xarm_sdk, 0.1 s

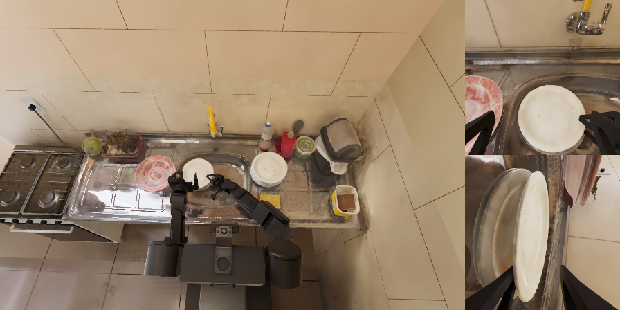R 500 122 2, 46 86 -22, 7 21 98, 45. L 441 226 173, 93 -1 -37, -1 -100 -1, 99. Camera -90 -38 1305, 50 2 -87, 2 -100 -1
right.set_servo_cartesian([500.4, 121.7, 1.6, 102.4, 2.3, 152.1])
right.set_gripper_position(385)
left.set_servo_cartesian([441.5, 226.1, 172.6, -178.2, -68.5, -2.4])
left.set_gripper_position(844)

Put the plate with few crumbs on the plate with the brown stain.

right.set_servo_cartesian([498.9, 113.5, -8.8, 103.8, 1.9, 152.1])
right.set_gripper_position(424)
